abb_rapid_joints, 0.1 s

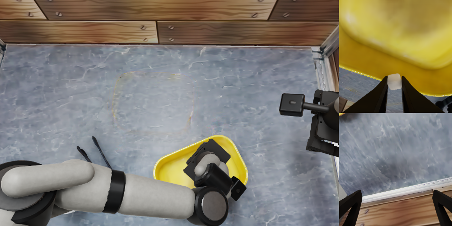R joints -74 66 -78 -97 11 35 -63, 423 -333 207, -1 0 -100, 96 -27 -1, 89. L joints -64 4 -97 -99 -29 60 -69, 364 -76 97, 26 18 -95, -76 64 -9, 17. Camera 254 -24 777, 33 4 -94, 4 -100 -3
T_ROB_R: MoveAbsJ [-73.8,66.4,-77.8,-97.1,11.3,34.7,-63.3], vmax, fine, tool0;
T_ROB_R: g_MoveTo 89.3;
T_ROB_L: MoveAbsJ [-63.8,3.9,-97.0,-98.5,-29.2,59.6,-69.0], vmax, fine, tool0;
T_ROB_L: g_MoveTo 16.9;

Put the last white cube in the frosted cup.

T_ROB_L: MoveAbsJ [-68.8,6.1,-94.8,-103.2,-27.4,61.0,-72.3], vmax, fine, tool0;
T_ROB_L: g_MoveTo 11.7;
